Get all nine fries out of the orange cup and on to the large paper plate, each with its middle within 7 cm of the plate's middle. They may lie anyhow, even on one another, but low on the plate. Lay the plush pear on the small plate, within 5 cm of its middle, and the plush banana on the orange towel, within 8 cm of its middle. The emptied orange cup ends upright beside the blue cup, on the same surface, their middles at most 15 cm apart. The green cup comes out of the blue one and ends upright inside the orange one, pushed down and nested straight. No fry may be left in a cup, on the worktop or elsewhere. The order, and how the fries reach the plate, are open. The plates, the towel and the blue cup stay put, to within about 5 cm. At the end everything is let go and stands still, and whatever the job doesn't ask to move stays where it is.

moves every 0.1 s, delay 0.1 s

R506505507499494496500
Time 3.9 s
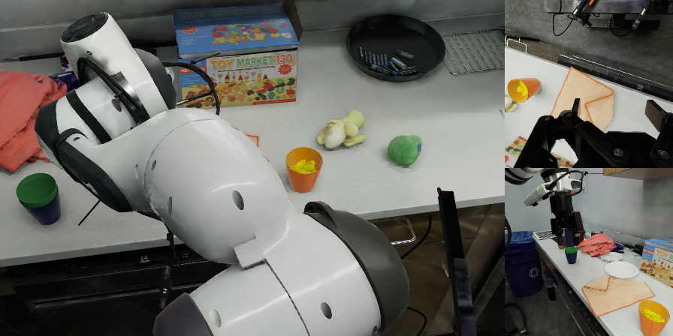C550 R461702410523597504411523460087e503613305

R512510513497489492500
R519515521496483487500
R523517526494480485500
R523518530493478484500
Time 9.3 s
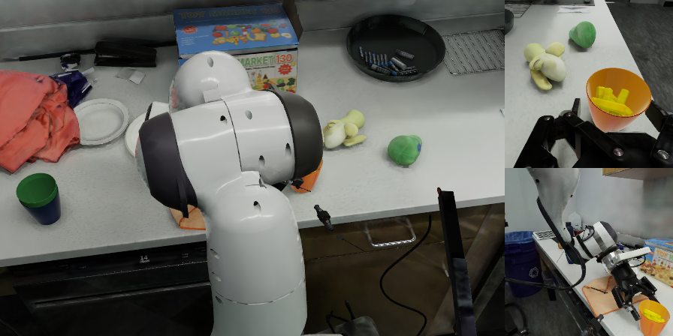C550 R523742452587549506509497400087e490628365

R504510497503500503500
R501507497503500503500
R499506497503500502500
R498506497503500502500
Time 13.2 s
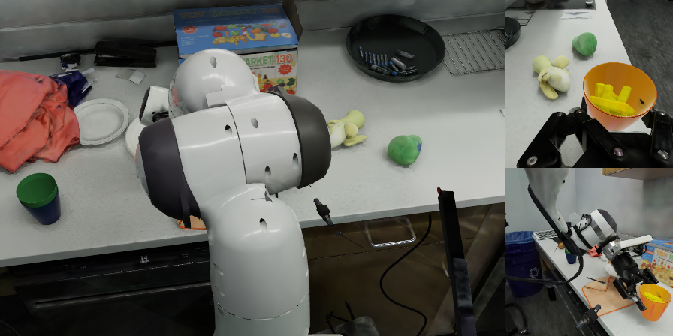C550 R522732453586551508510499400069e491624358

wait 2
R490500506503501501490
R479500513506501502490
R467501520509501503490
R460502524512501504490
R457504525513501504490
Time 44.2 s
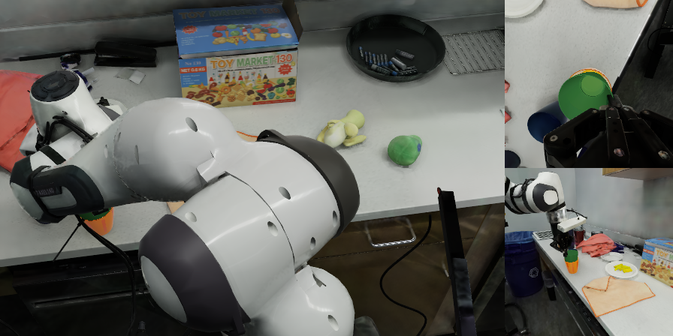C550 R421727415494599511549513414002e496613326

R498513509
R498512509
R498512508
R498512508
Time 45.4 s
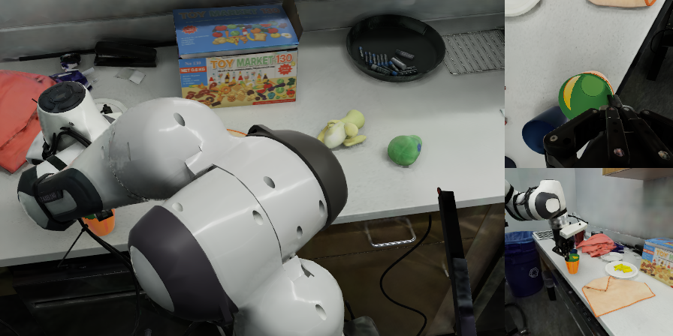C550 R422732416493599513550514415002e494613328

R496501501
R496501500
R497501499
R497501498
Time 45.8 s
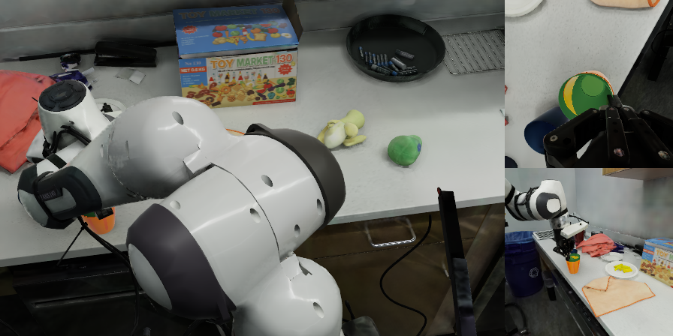C550 R421732417493599513551515415002e493613329

R498501497
R499501497
R500501498
R501501498
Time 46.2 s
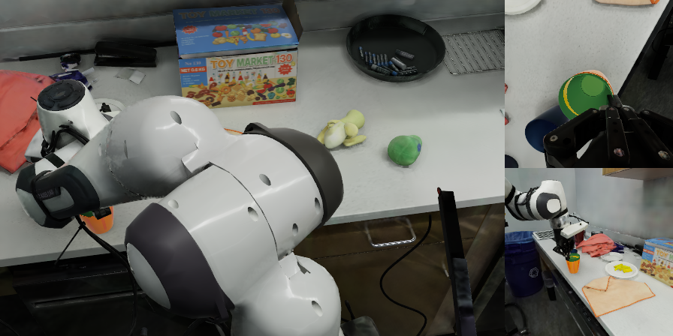C550 R420733417492599512550515415002e493613329

R501501498
R501501498
R501501498
R501501498
R501501498
R501501498
R501501498
R501501498
R501501498500500500523
R502501498500500500523
R501501499500500500523
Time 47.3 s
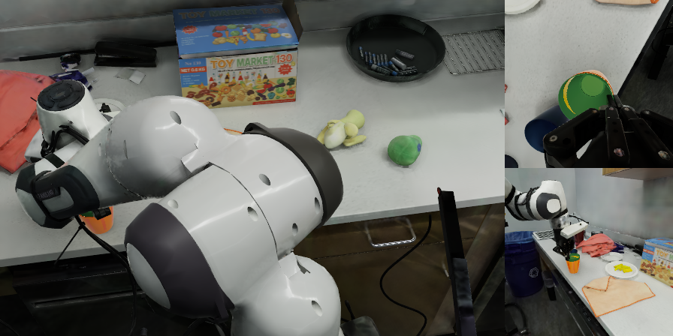C550 R420733417493599512551514415008e493613329

R501497501501501501513
R500494503
R500494504
R500494504
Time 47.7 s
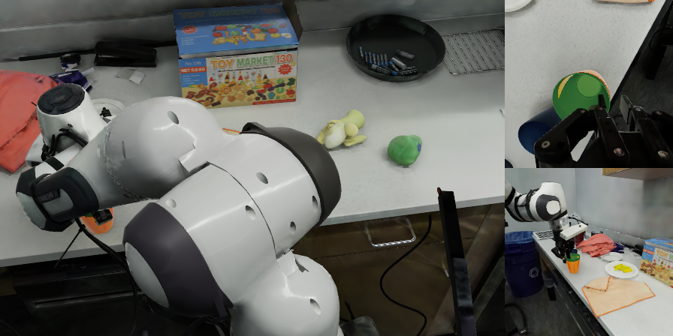C550 R421734416493599511551513415026e493613330

R500494504
R500495503
R500497502
hold
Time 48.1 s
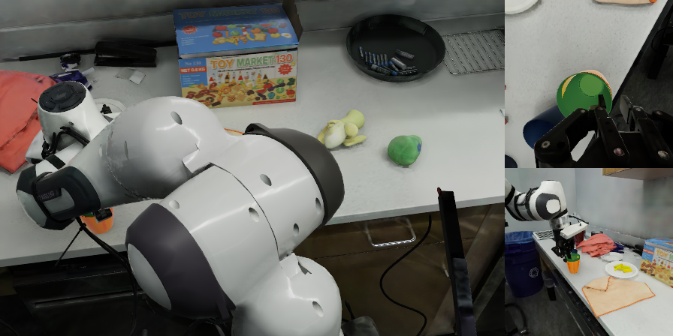C550 R420733417492599512550515415026e493613329

hold
R503488501499501500500
R504475501499502500500
R516470508498509500540
R527469513497515500540
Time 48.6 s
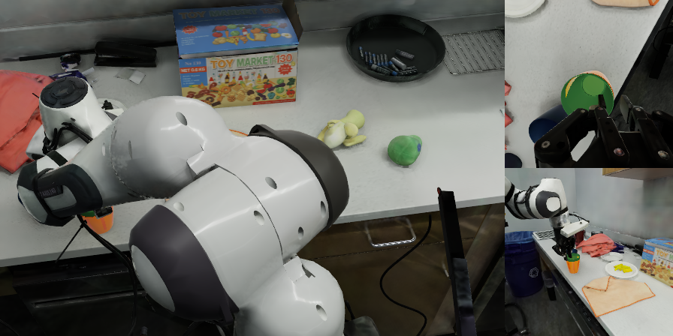C550 R421730418491599513549516414027e495613328

R537479518496520501540
R542489521496523501536
R543497521496524501527
R542502520495525501517
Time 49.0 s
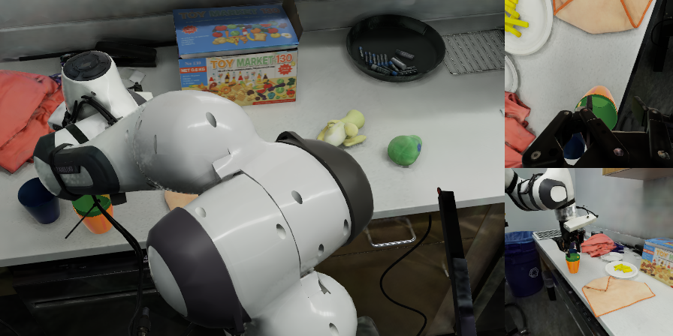C550 R431723424491599513530515406062e499613326

R541503519495525501508
R541503519495525501500
R541503520495525500500
R541503521494525500500
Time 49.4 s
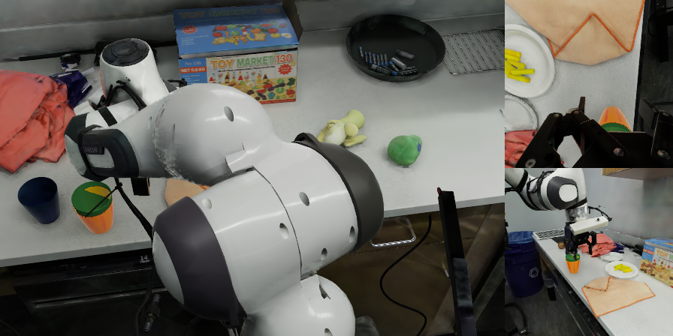C550 R445723431492599513505513401074e501613326

R540503522494525500500
R539504524495525500500
R539505526495525500500
R539505526495525500500
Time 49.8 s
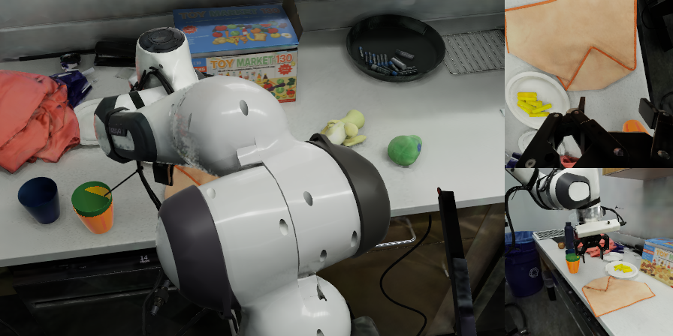C550 R458723437493599512479510403074e501613327

R539505526494525500500
R539505527494525500500
R539505528494525500500
R539506528495525500500
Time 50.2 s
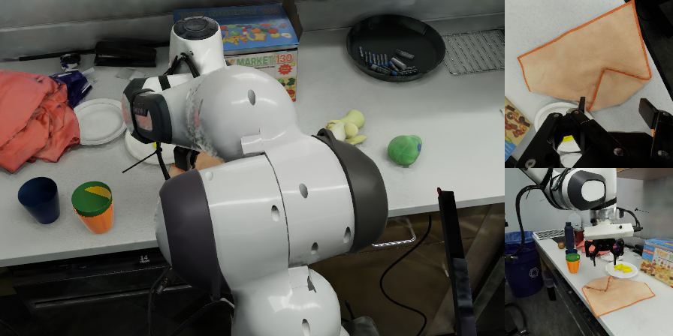C550 R470724444494599511454507411074e501613331

R539506528495525500500
R539506528494525500500
R539506528494524499500
R539506528494524499500
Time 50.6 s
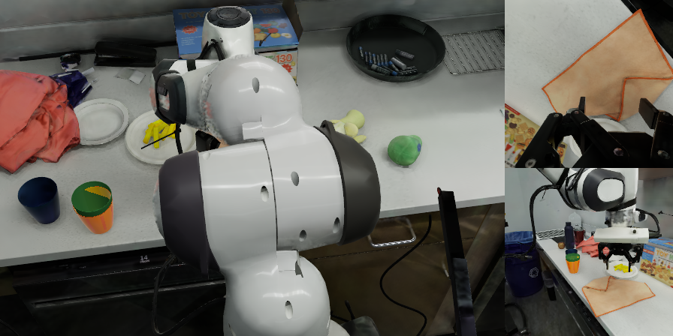C550 R483725452494599510433503426074e500614336

R539507529495525499500
R539507529495525500500
R540507529494525500500
R540507529494525499500
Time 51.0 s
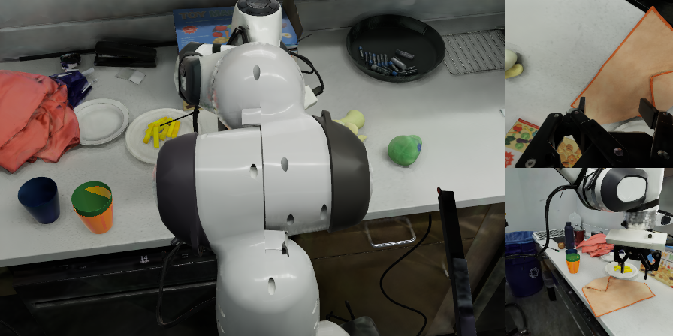C550 R495725459495599509416501446074e499616342

R540507529494525499500
R539508530495525499500
R539508530495525499500
R540509530495525499500
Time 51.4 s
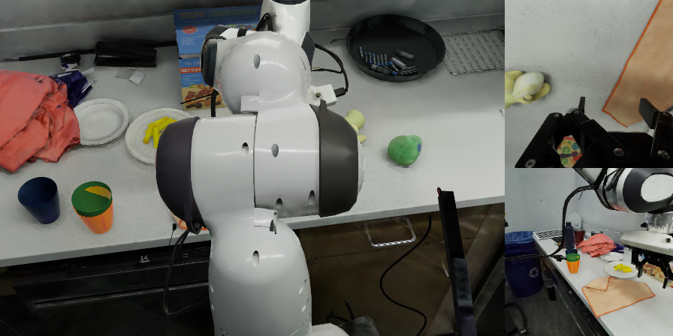C550 R508726466496600508405499469074e498619350

R540508530494525499500
R540509530494524499500
R540509530494524499500
R540509531495525499500
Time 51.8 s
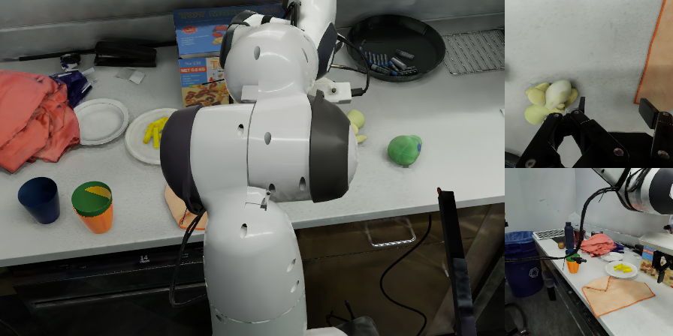C550 R521727473497600506400498495074e498623359

R540509531495525499500
R540509531495525499500
R540509531495524499500
R538510530495523499500
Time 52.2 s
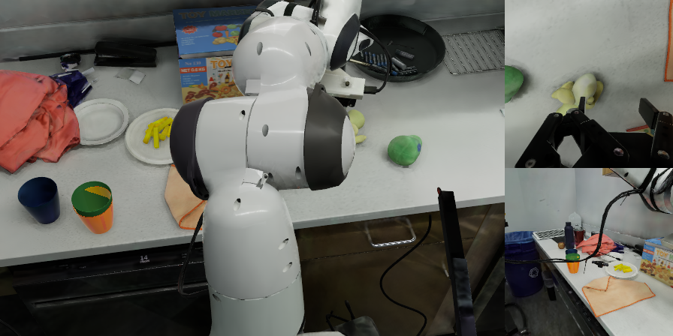C550 R533728481498600505402497521074e499629368

R527509524495517499500
R522509522495515499500
R518508520495513499500
R517507518496512499500
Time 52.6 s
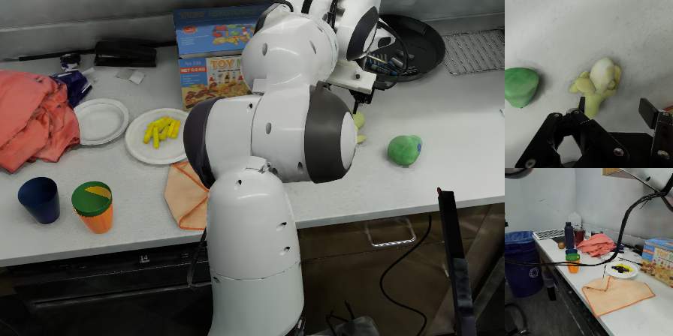C550 R543729487499600504408498540074e501635375

R516507516496511499500
R511507512496508500500
R509507510496506500500
R507506509496505500500
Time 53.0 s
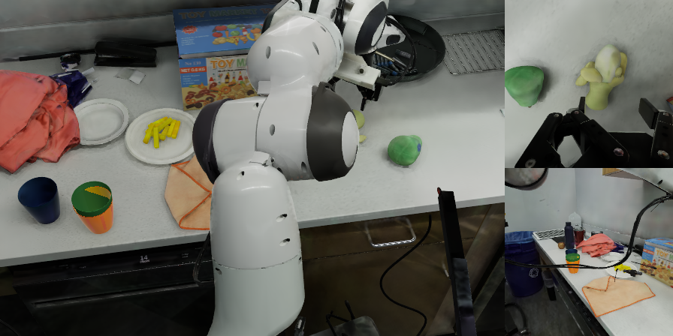C550 R548730490500600504413498549074e503640379

R506506508496505499500
R506506508496505499500
R506507508497505499500
R506507507497505500500
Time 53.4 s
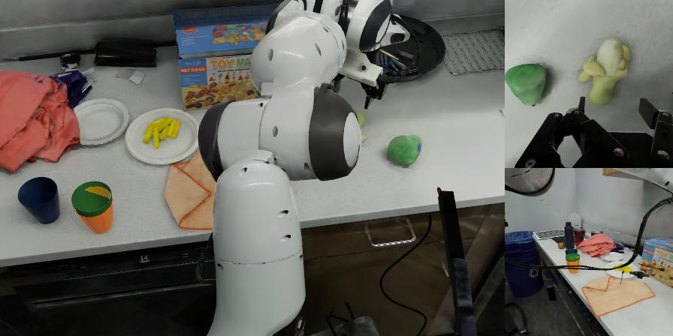C550 R551730492500600503416498554074e504642381

R503507505497504500500
R501506503496502500500
R499506502496501500500
R497505502496500500500
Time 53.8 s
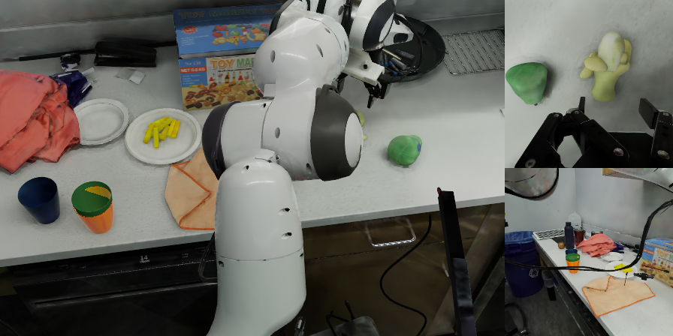C550 R553730493500600503418498557074e505644383

R497506501497500500500
R497506501497500500500
R498505501
R499504501
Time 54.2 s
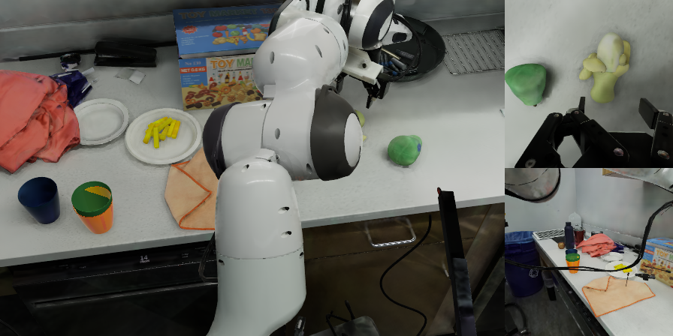C550 R552731493500600501418499557074e505645384

R500502501
hold
hold
R500498499
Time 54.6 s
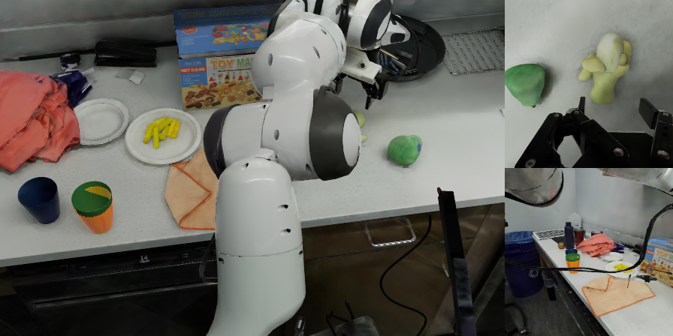C550 R552732494500600500418500557074e505647385

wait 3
R502510500
R505521501
R506532502
R507540503
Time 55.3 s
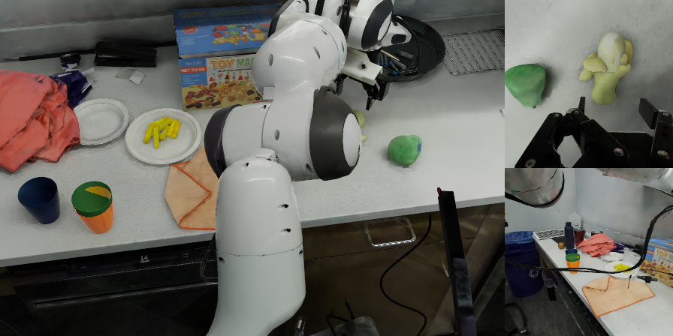C550 R553733494500600499418500557074e506648385

R505538505
R502534505
R500528504
R499523503502498500500
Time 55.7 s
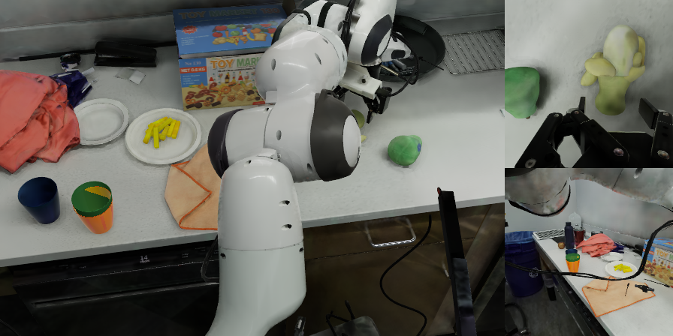C550 R554744494500600498419501558074e506652388

R499519503502498500500
R500516502502498500500
R500511502503498500500
R500508502503498500500
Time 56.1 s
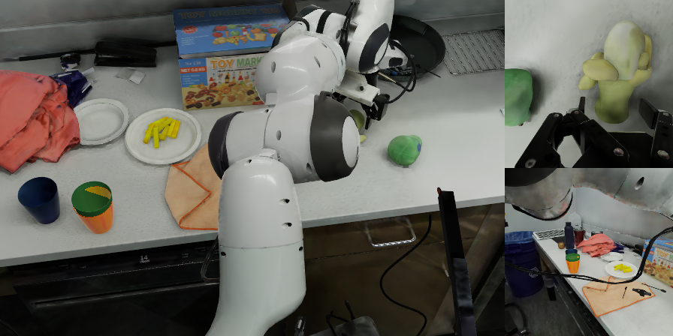C550 R554749494501600498419502559074e506654389

R499505502503498500500
R498504502502498501500
R498503501502497501500
R498503501502497501500
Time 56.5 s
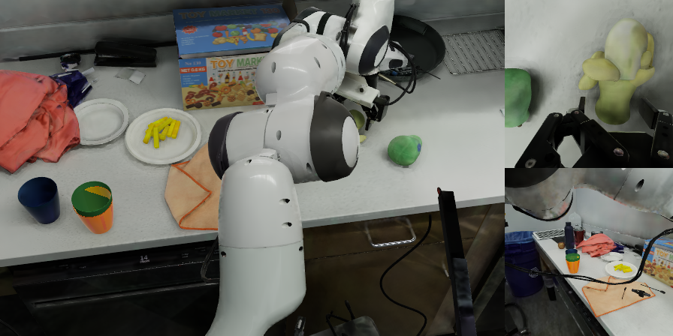C550 R554749494501600498419502559074e506654389

R499503501502498500460
R499502499501498500460
R499500498501499500460
R499498498500499500460
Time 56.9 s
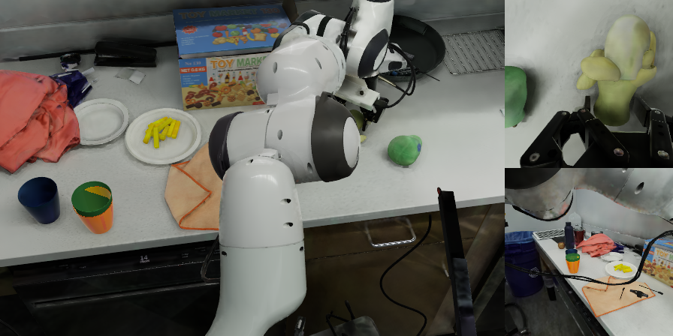C550 R554751495501600500418501557056e507654389

R499496498500500501460
R499496498500500500460
R499498498500500500460
R500499498499500500460
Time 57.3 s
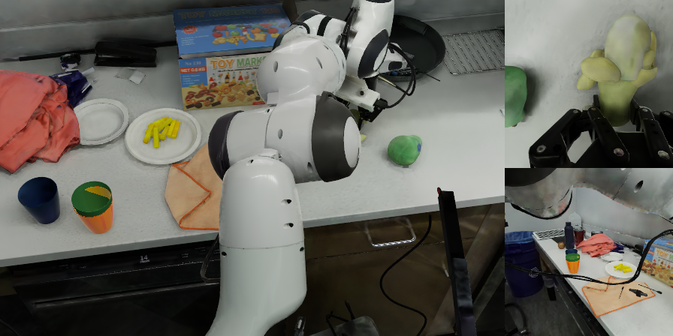C550 R554750495500600500418500557040e507653389

R500500499499500500460
hold
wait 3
R500486499
R499472499
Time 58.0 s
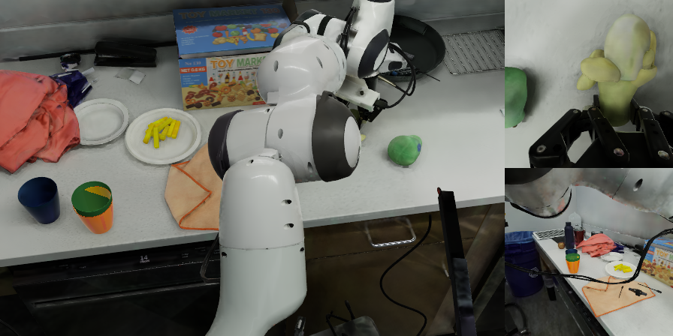C550 R554750495500600500418500557040e507652388

R494457496
R490446494
R491458494
R494474495
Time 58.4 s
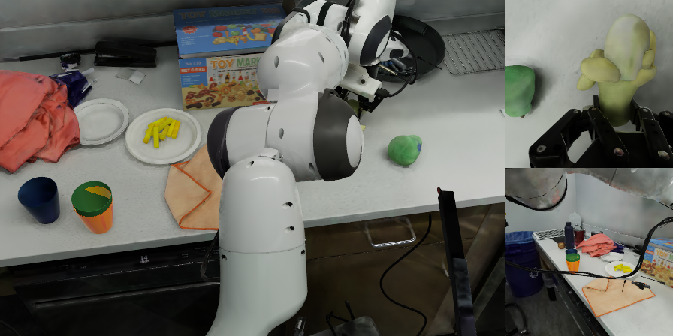C550 R552740494498600501417498556040e507649386

R498490495499502498490
R501501495498503497490
R502504495498503497490
R501502496498502497490
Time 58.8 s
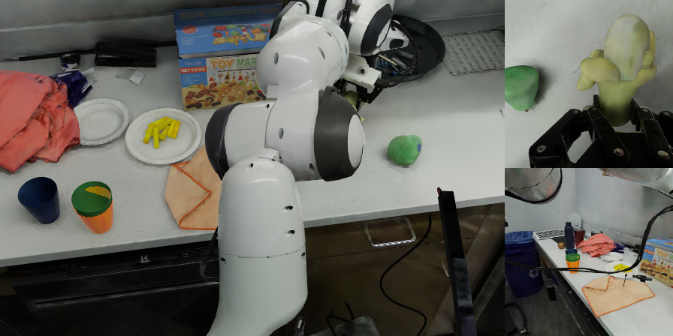C550 R550735494498600501417498555040e506646384

R501500498499502497490
hold
hold
R502500501
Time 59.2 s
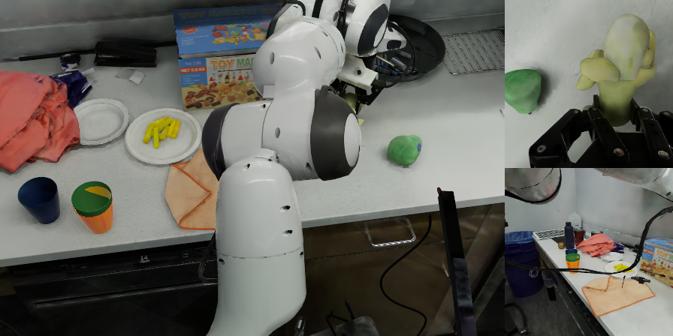C550 R550735493500600499418500557040e505646384

R502500501
hold
hold
hold
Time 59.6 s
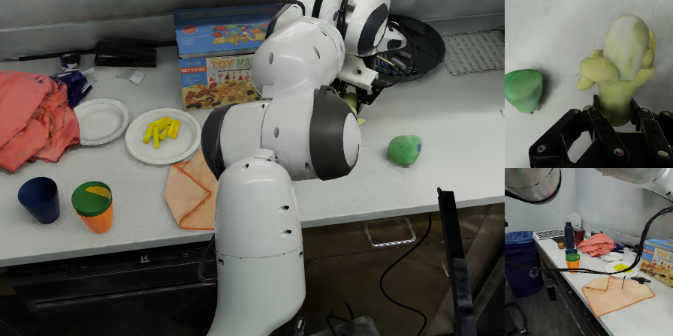C550 R551735493501600500418501557040e505646384

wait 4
R489501496
R477501491
R465500485
R456498480
R453496477
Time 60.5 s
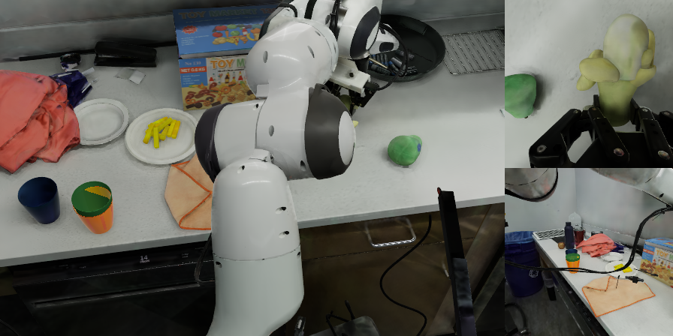C550 R545736492501600500418501557040e502644383

R453495474
R455495472
R457496472
R457496472
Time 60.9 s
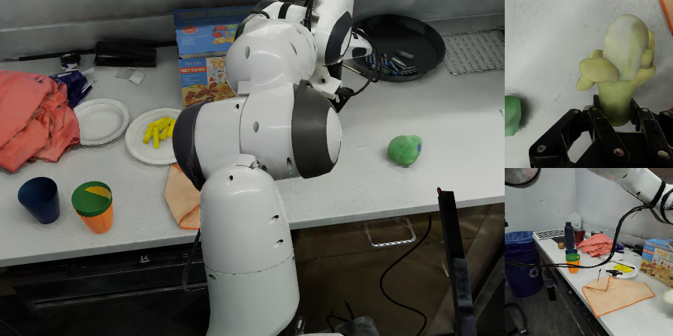C550 R531736487502600500417502556040e497638377

R458496472
R457497473
R457497473
R457497474
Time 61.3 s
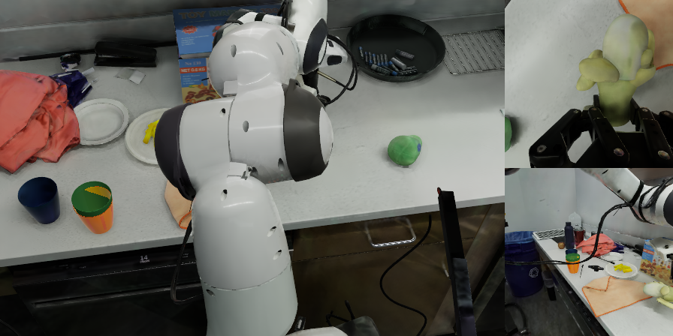C550 R519736481502600499417502556040e493632371

R458497474
R458498475
R458498475
R458498475
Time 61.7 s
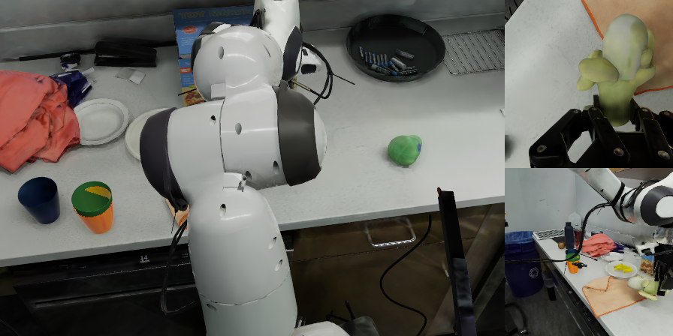C550 R506737475502600499417502556039e490628365

R458499476
R458499476
R458499477
R461503478
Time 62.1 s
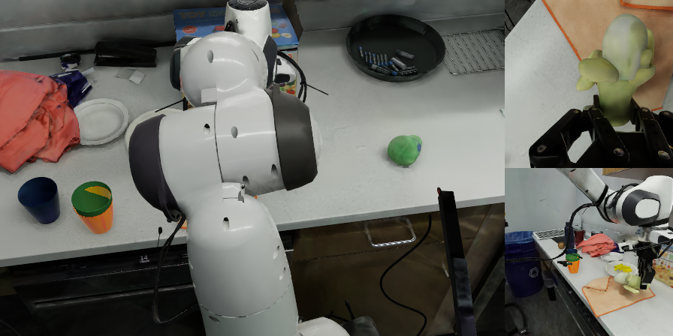C550 R492738469502600499417502556039e488625360

R467506481
R477507485
R487511489
R495512493
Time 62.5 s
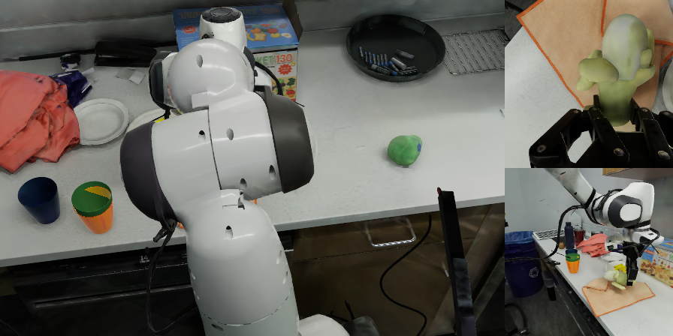C550 R482741464501600500417501556039e487624357

R499511496
R500510498
R500510500
R499510502
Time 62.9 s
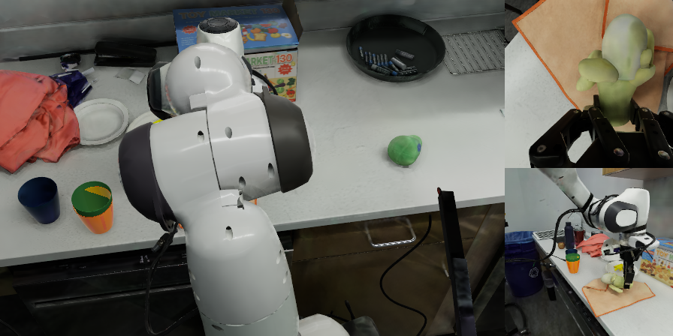C550 R481745462501600500417501556039e486624357

R499511503
R499511503
R499512503
R499510504
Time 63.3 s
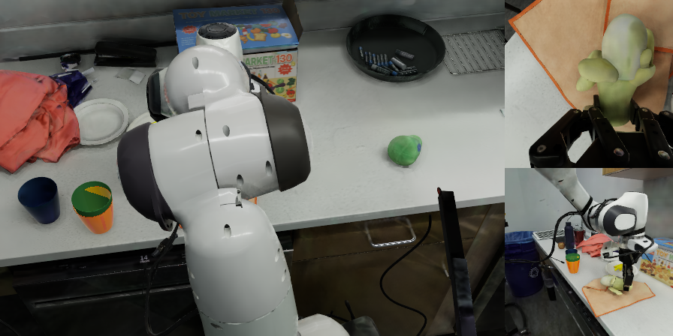C550 R481747462502600500417502556039e486624358

R499507504
R499504504500502502490
R499502504500502503490
R499501504500502503490
